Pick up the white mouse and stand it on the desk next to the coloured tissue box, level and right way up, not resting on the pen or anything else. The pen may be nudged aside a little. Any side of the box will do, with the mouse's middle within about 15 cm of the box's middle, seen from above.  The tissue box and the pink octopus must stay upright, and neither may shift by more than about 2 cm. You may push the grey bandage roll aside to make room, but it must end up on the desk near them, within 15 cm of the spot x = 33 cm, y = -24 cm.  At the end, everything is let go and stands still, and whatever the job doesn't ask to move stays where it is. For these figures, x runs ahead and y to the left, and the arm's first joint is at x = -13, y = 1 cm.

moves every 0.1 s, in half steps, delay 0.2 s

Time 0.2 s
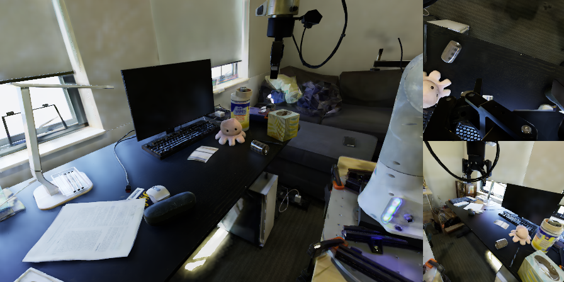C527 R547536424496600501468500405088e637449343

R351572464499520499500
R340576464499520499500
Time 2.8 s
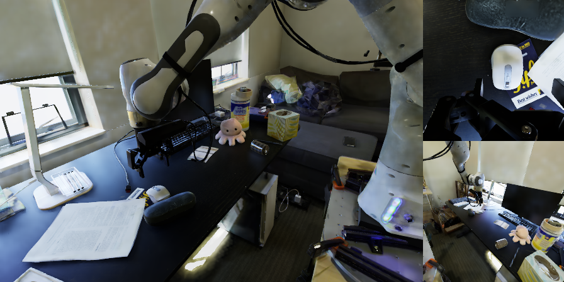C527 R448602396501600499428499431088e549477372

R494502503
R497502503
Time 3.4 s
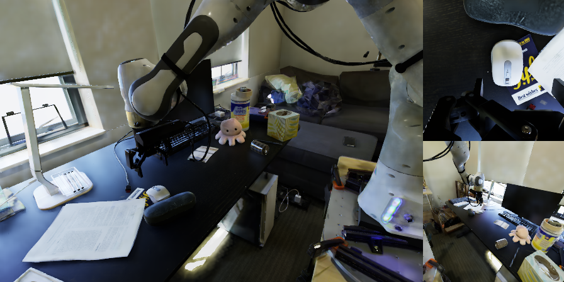C527 R447602397500600500427500431088e548478372

hold
R499516499500500500492
R497532500500498500492
R494556500500496500494
R493572502
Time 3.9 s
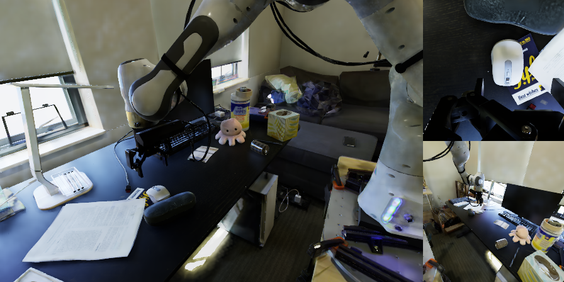C527 R447603397500600500427500431080e548478372

R494582500499494501500
R494584500499494501500
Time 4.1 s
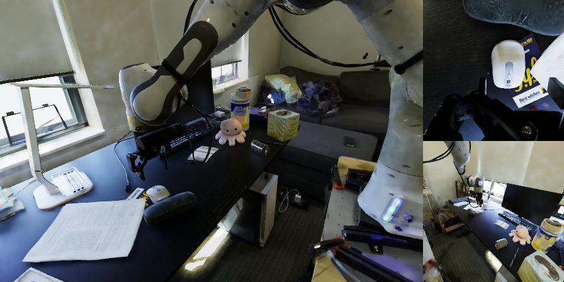C527 R447609397500600501427501431080e546481373

R494574500500494500500
R494564500
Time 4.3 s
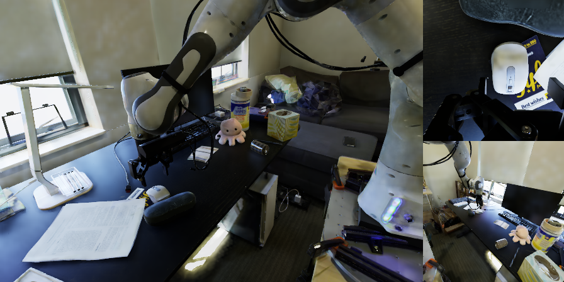C527 R447614397500600501428500431080e544484373

R492550500
R493542502
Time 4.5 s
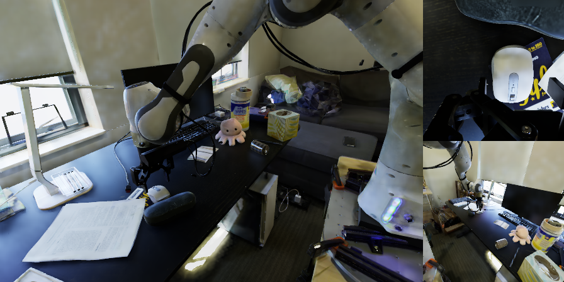C527 R447621397500600501428501431080e542488374

R496536502
R499530501
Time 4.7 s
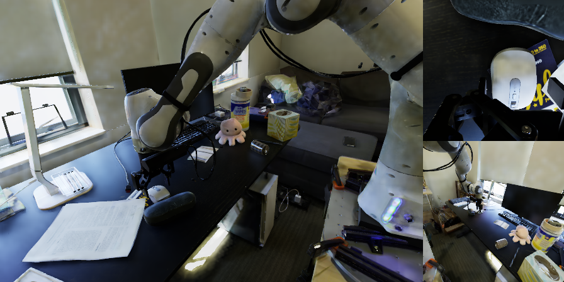C527 R447624397500600501428501431080e541490374

R501524501
R506518500
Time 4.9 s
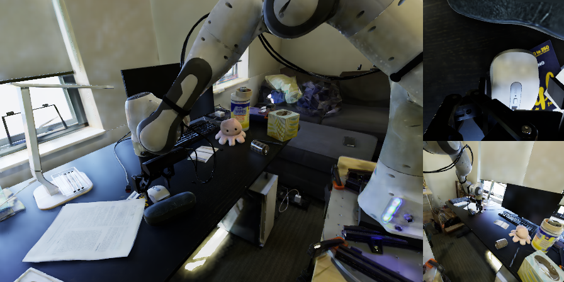C527 R447627397500600501428501431080e541492374

R503510500
R503504500
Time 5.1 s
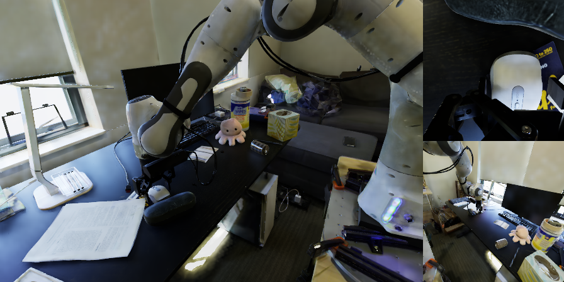C527 R447628397500600501428501431080e540492374

hold
hold
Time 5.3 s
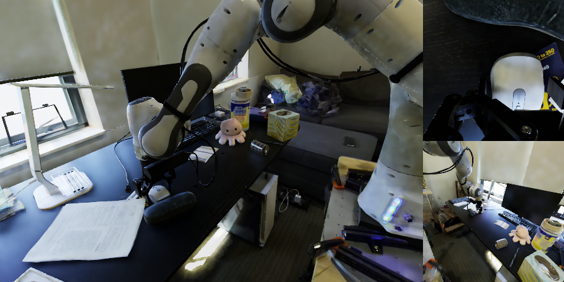C527 R447629397500600501428501430080e540493374

hold
R501500501497496500460
R503500500497496500460
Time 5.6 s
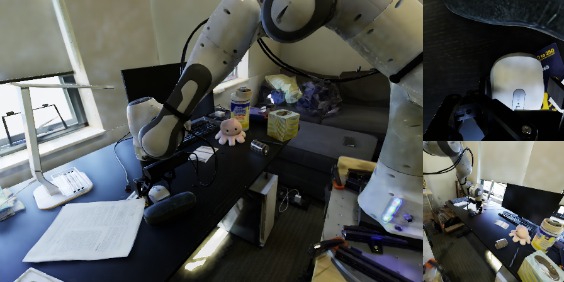C527 R447629397500600501428501430079e540493374

R503500500497498500460
R501500499497500500460
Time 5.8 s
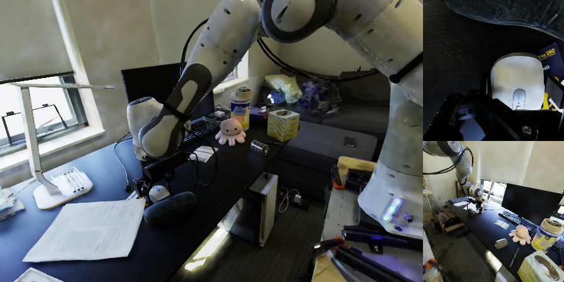C527 R448629397500600501429501429067e540493374

R501500499497500500460
R501500499497500500460
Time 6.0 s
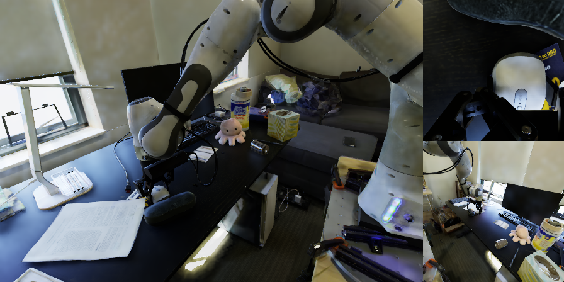C527 R448629397500600501430501429063e540493374

R501500499497502500460
hold
